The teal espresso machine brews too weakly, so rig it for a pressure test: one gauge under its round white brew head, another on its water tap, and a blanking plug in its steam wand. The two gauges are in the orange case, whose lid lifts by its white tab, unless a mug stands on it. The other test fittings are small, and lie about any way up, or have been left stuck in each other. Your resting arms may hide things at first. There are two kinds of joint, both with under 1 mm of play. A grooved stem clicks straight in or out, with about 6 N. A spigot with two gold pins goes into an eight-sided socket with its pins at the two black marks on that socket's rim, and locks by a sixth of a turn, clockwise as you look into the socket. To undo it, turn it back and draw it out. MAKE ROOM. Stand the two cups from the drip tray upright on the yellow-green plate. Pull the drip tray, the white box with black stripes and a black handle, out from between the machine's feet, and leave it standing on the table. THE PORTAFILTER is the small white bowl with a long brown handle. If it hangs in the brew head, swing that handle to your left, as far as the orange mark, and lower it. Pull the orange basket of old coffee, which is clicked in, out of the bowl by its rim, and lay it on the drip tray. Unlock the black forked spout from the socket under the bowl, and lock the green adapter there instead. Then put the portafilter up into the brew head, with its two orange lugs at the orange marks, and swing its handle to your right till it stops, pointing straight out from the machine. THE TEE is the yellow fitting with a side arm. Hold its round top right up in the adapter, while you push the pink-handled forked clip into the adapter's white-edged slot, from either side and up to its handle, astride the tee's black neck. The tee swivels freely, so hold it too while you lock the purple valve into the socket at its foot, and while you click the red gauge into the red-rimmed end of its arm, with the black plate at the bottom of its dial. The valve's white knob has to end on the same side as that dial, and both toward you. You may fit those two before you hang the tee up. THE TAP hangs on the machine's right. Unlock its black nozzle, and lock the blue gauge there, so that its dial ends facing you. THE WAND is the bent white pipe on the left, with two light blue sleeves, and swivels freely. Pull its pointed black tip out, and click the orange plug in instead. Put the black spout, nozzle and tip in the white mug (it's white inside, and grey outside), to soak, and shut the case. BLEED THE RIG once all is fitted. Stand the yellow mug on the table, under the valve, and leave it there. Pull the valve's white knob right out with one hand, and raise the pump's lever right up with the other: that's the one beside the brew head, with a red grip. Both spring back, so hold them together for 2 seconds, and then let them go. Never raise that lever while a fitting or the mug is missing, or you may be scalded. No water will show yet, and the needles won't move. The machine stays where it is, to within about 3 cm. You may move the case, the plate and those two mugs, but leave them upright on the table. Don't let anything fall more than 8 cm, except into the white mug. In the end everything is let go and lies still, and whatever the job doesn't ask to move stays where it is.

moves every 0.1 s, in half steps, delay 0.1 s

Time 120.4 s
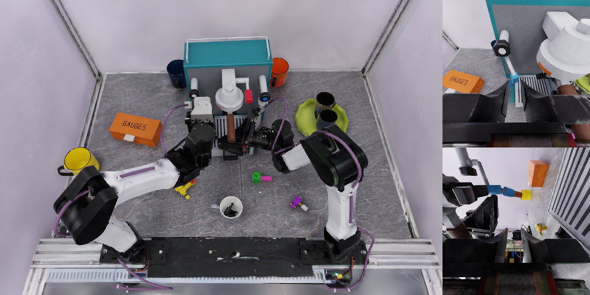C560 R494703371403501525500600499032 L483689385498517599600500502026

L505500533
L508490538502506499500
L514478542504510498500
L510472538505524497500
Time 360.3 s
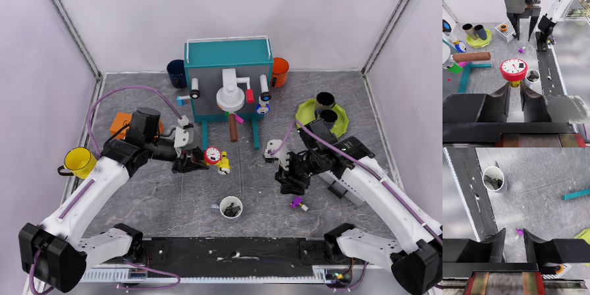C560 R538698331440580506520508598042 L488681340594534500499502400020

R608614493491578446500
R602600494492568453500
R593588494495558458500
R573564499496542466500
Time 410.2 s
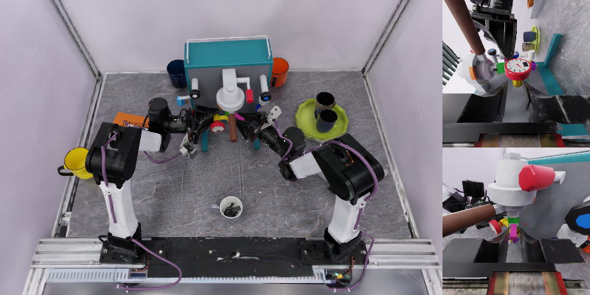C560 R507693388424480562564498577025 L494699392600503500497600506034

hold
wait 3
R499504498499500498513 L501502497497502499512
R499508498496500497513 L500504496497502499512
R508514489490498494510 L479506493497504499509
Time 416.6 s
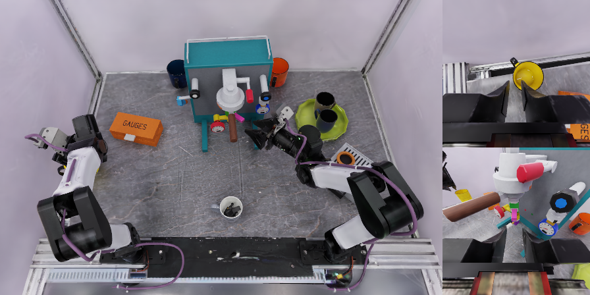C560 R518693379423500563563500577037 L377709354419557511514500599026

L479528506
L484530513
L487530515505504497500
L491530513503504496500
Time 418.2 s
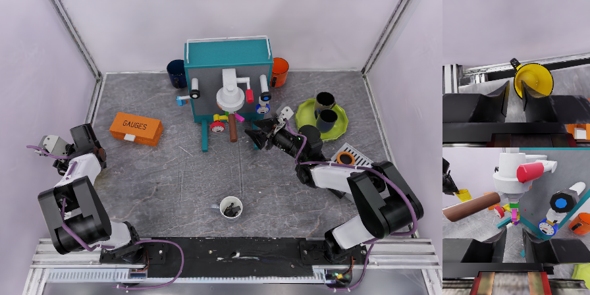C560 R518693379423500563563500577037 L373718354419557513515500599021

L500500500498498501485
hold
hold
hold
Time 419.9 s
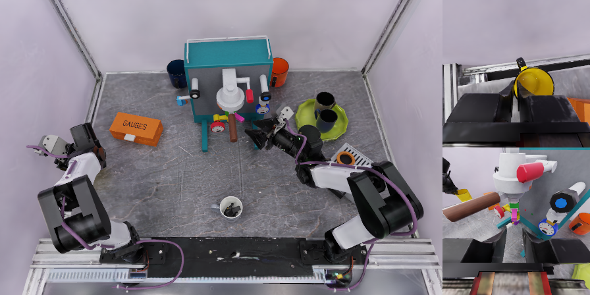C560 R518693379423500563563500577037 L372718354419557512514499599006

L497472499
L497472504
L497474508505502502496
L496474511508502503496
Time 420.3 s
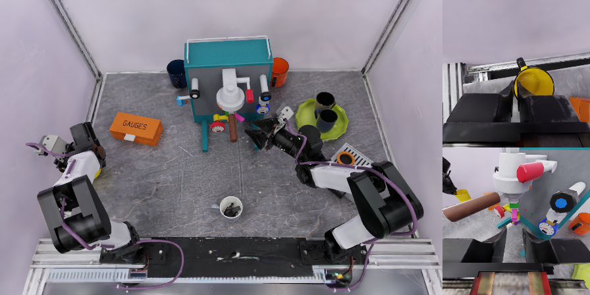C560 R518693379423500563563500577037 L373718352420559509513503599006

L496474509508502503496
L495474512509502504496
L495474512509502504496
L496476513509502504496
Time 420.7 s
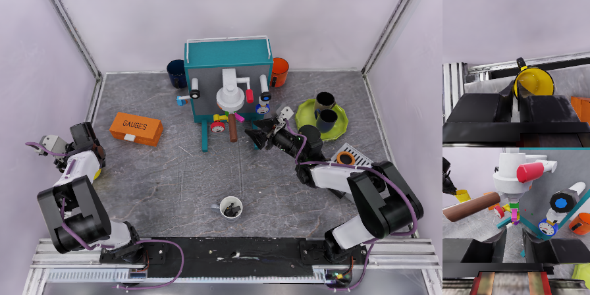C560 R518693379423500563563500577037 L373718352420560508514505599006

L495476516511502504496
L494478519513500504496
L494480519513500504496
L494486519513500503496
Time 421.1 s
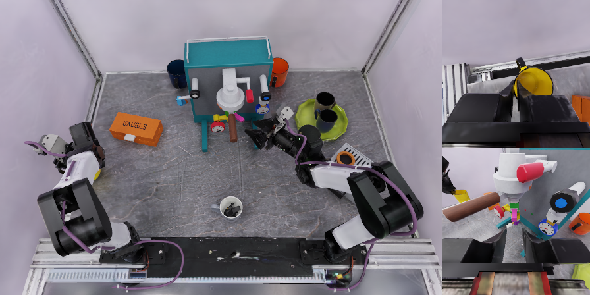C560 R518693379423500563563500577037 L373716351420559509515505599005

L495490516510500502496
L496492513508500503496
L498494510507500501496
L499498507
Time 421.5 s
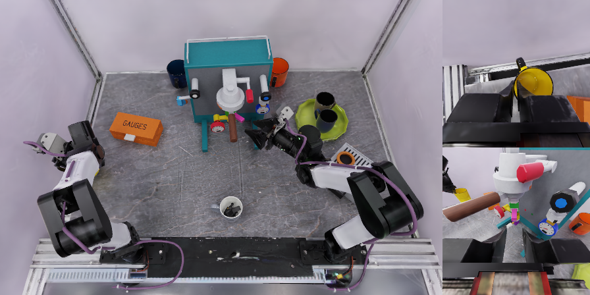C560 R518693379423500563563500577037 L373715353419558511515502599005

hold
hold
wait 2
L521500505499514498496
L539500512496530497496
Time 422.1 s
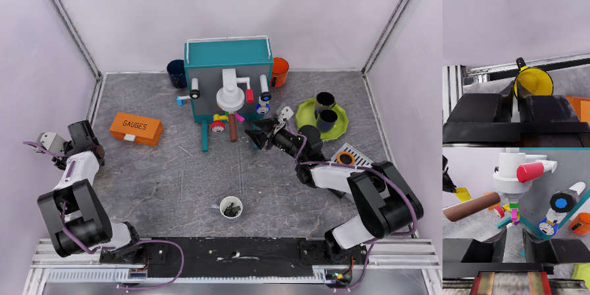C560 R518693379423500563563500577037 L373715354419558512515501599005

L563498509494542496496
L580506500489550496496
L594518482485552496496
L597526471479552495496
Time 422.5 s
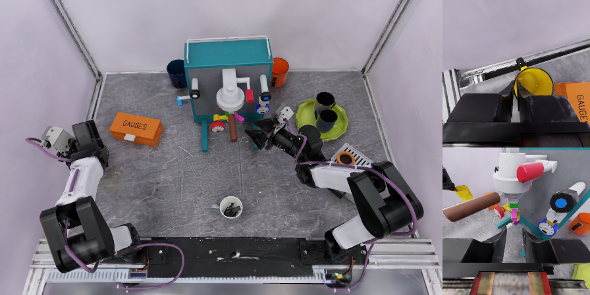C560 R518693379423500563563500577037 L380709357422556529532496595005

L606526462478550496496
L612524460476550496496
L624522458476552496496
L628524456477554498496
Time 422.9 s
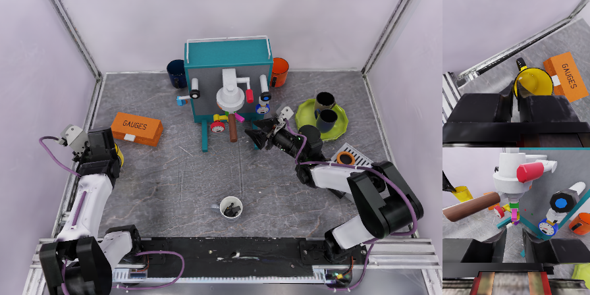C560 R518693379423500563563500577037 L397705357432555549555495583005

L632524461478552500496
L632522465480550501496
L632520474483548502496
L630510487488546504496
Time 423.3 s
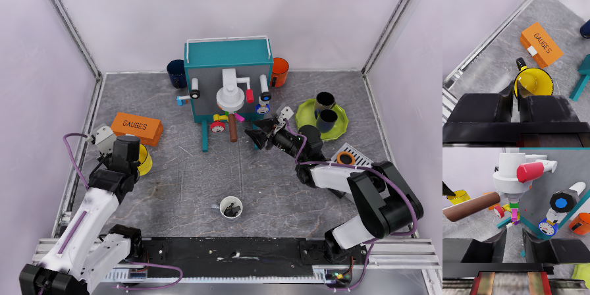C560 R518693379423500563563500577037 L421704354454558567580495560005

L631498504496544504496
L635494520500544504496
L638502529500544504496
L640506539502546504496
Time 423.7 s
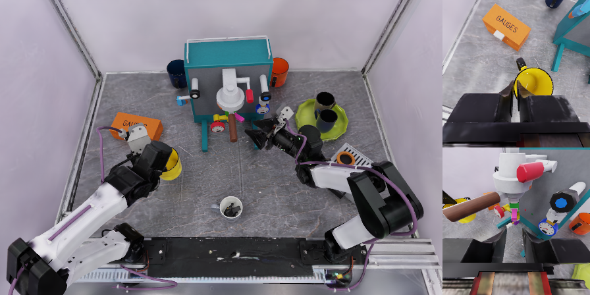C560 R518693379423500563563500577037 L445703354476560576594495533005

L640510551505546502496
L644514560505550502496
L631522560503546501496
L616524558503542501496
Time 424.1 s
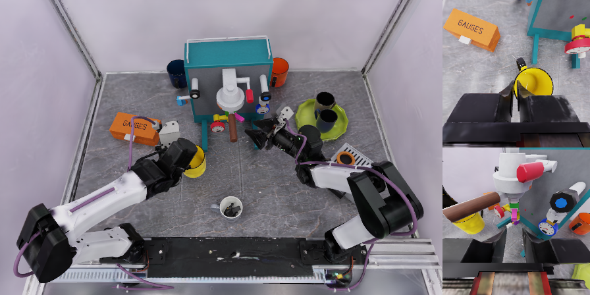C560 R518693379423500563563500577037 L465705360493560580599496511005

L601524555503538501496
L591524553504536500496
L583526550503532501496
L576528549502528499496
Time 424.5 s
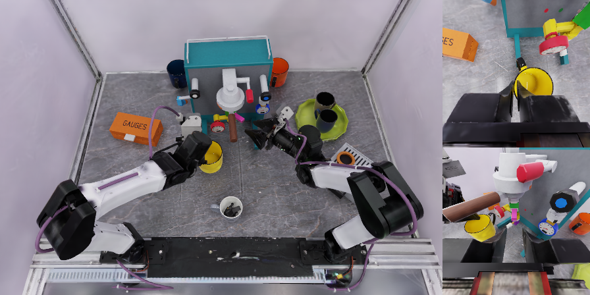C560 R518693379423500563563500577037 L478709368505560580600497496005

L552534537501520502496
L532540524499514503496
L517532512499508503496
L508524507499506503496
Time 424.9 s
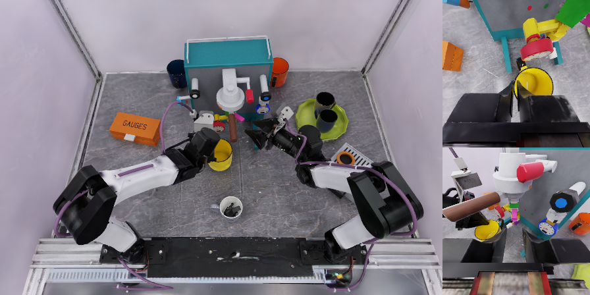C560 R518693379423500563563500577037 L485713372512560579599497487005

L504518503
L503518501
L500520500
L500520500
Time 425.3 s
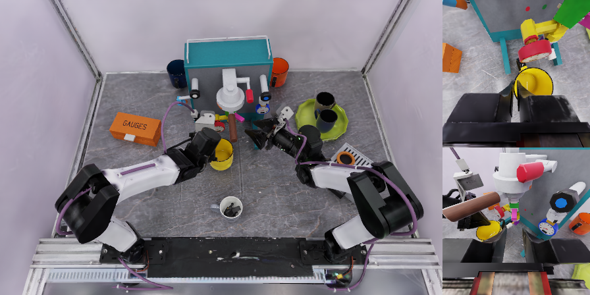C560 R518693379423500563563500577037 L486714372512559580599497487005

L499520498
L496520497
L496516496
L494512496
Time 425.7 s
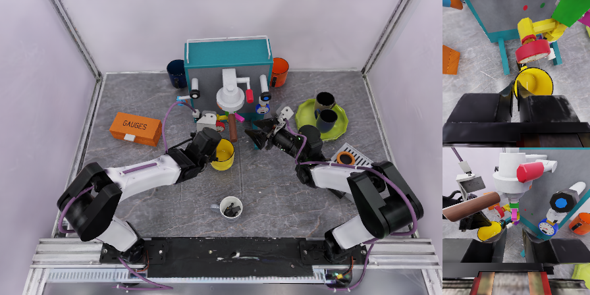C560 R518693379423500563563500577037 L487715373514559579599497485005

L493510495
L496508496
L496504497
hold
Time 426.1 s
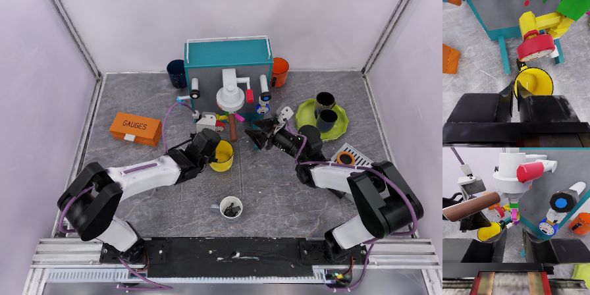C560 R518693379423500563563500577037 L486716373513560579599498485005

hold
L500506500
L500512500
L500512500
L500514500
L500514500
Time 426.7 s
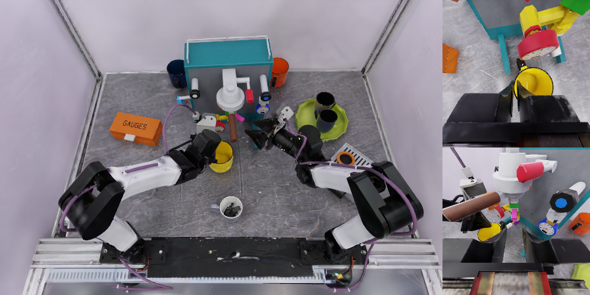C560 R518693379423500563563500577037 L486717372513561579599499485005

L501508502
L500514500
L499520498
L499520498
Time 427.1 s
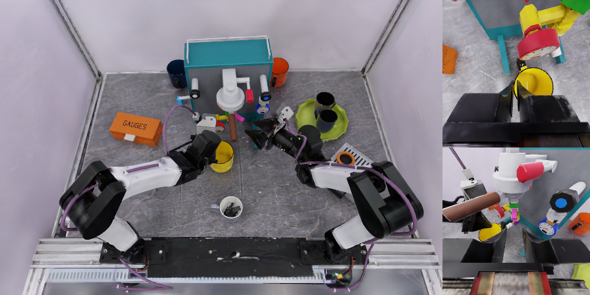C560 R518693379423500563563500577037 L486718373514559579599497485005

L496520496
L495520494
L491520491496500504496
L491520491494500505496
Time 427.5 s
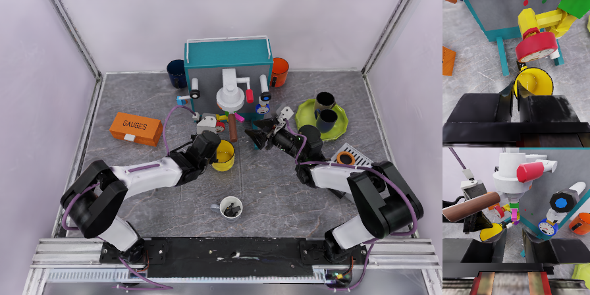C560 R518693379423500563563500577037 L487718374515558580599496485005

L491520491494500505496
L491520491494500505496
L491520491494500505496
L491520491494500505496
L500500500500500500496
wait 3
L500500500500500500520
L500500500500500500520
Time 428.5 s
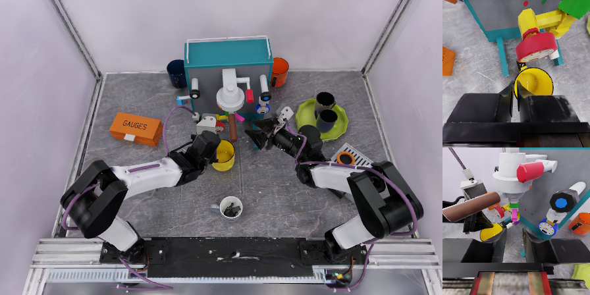C560 R518693379423500563563500577037 L487718374515558580599496485006

L500500500500500500518
hold
L501492502
L501492502
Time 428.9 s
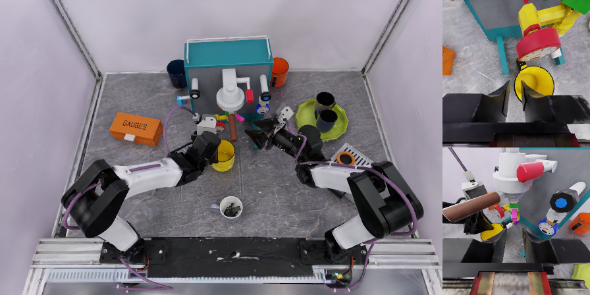C560 R518693379423500563563500577037 L487719374514558580599496485024

L501492502
L501492502
L503494501
L503494501
L503494501
L503494501
L503494501
L503494501
L503494501
L503494501
L503494501
L503494501
L501494502
L501494502
L503494501
L503494501
L503494501
L501494502
L501496502
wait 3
L493488481497498504500
L483478462494496505500
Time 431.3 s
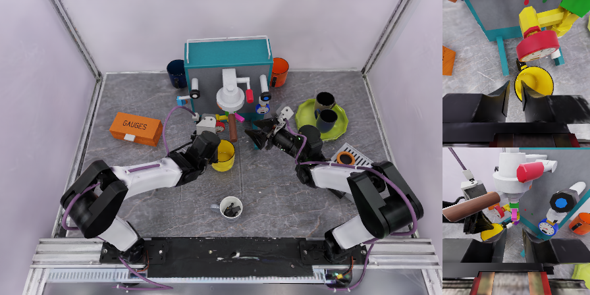C560 R518693379423500563563500577037 L487718373514558580599496485024

L483458448499498503500
L488444445504500500500
L494450443514510497500
L495468440519518497500
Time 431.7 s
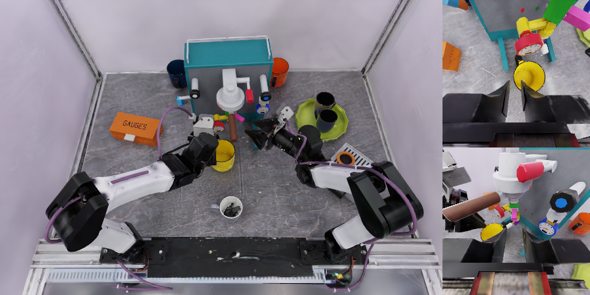C560 R518693379423500563563500577037 L486711368516557581599494484024

L485502443522524500500
L477526453523526502500
L479540475525526501500
L484542486524526499500
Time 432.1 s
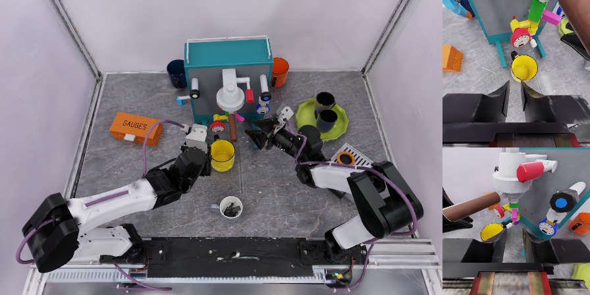C560 R518693379423500563563500577037 L484706359528546584596492473024

L492540497524524499521
L495536503521522498521
L498532505521520496516
L502534504519518497500
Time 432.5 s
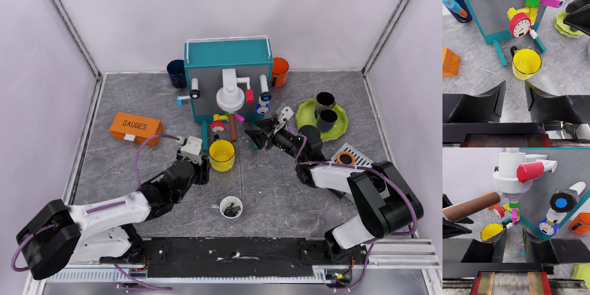C560 R518693379423500563563500577037 L482711357536538585593494463044

L504540503515516499500
L504542500512516501500
L506536499512514501500
L508530498512512501500
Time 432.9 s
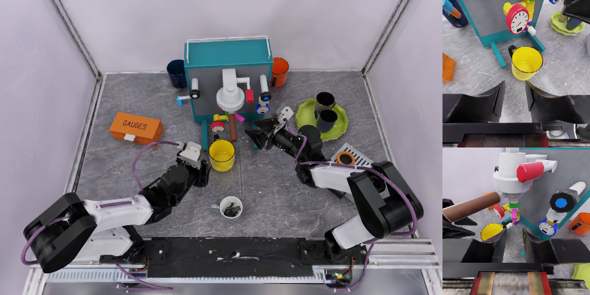C560 R518693379423500563563500577037 L482716358542532585590495457045

L509530496512512501500
L508530494510510502500
L509530491507510501500
L510526488507510501500
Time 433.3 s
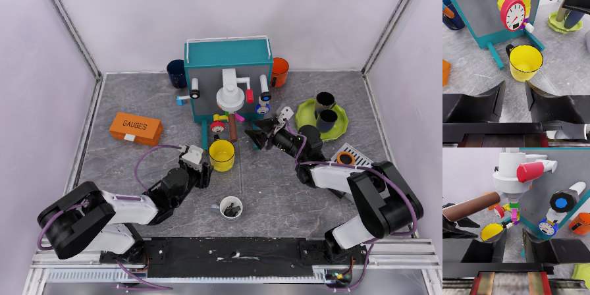C560 R518693379423500563563500577037 L484719359544529585589497454045

L510524488507510501500
L511524486506510504500
L514526484506510504500
L514524484506510504500
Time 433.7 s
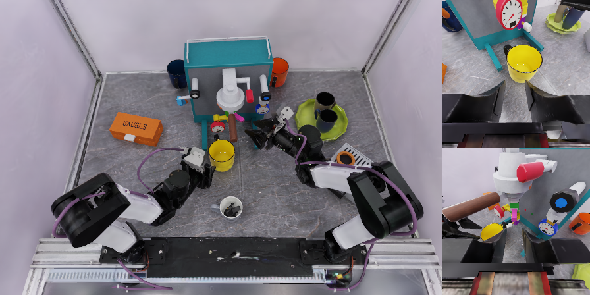C560 R518693379423500563563500577037 L486721359546526585588497453045

L513532482503510505500
L513536480501510506500
L506530481501510506500
L501524484501508506500
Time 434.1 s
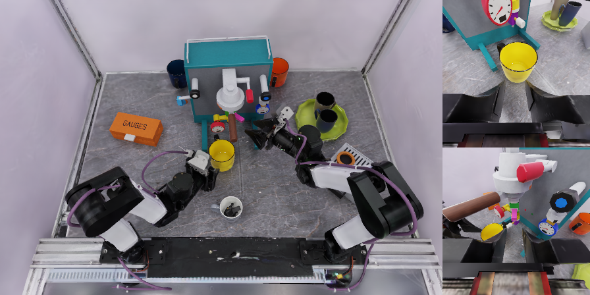C560 R518693379423500563563500577037 L489724358549526583586498450045

L496514488502506504500
L496514487502504504500
L494518487500504504500
L493520486498504505500
